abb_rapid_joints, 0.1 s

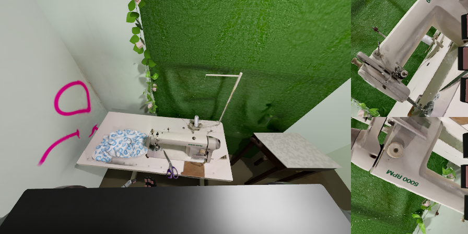R joints 102 -57 -166 -94 -28 -4 -56, 228 -184 108, 59 10 -80, 43 80 42, 61, tips -27 91 162, -23 152 178, -28 177 156, -25 195 128. L joints 109 98 72 88 -39 -81 46, 301 224 114, 63 18 -76, -18 98 9, 58, tips -24 -97 159, -23 -157 170, -30 -180 146, -29 -197 117. Torso joints 62. Base. Camera 109 1 962, 65 -1 -76, -1 -100 0
T_ROB_R: MoveAbsJ [101.8,-56.9,-165.6,-93.9,-28.2,-4.4,-56.2], vmax, fine, tool0;
T_ROB_R: g_MoveTo 60.8;
T_ROB_R: Set_thumb [-26.6,90.6,162.4];
T_ROB_R: Set_index [-22.5,152.3,178.4];
T_ROB_R: Set_middle [-27.6,176.5,155.9];
T_ROB_R: Set_ring [-25.1,195.0,127.7];
T_ROB_L: MoveAbsJ [108.9,98.1,71.9,88.1,-39.3,-80.7,46.4], vmax, fine, tool0;
T_ROB_L: g_MoveTo 58.4;
T_ROB_L: Set_thumb [-24.1,-97.3,158.9];
T_ROB_L: Set_index [-23.1,-157.0,169.7];
T_ROB_L: Set_middle [-30.1,-179.5,146.1];
T_ROB_L: Set_ring [-29.1,-197.0,117.4];
Set_torso [62.4];
Set_base [0.0,0.0,0.0];

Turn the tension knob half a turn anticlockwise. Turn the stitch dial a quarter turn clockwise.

T_ROB_R: g_MoveTo 59.9;
T_ROB_R: Set_index [-22.1,152.9,178.9];
T_ROB_R: Set_middle [-27.9,176.3,155.7];
T_ROB_R: Set_ring [-25.1,194.7,127.5];
T_ROB_L: g_MoveTo 58.0;
T_ROB_L: Set_thumb [-24.6,-97.2,158.9];
T_ROB_L: Set_index [-22.7,-157.7,170.2];
T_ROB_L: Set_ring [-28.7,-197.5,117.7];
Set_base [10.1,-2.4,0.2];
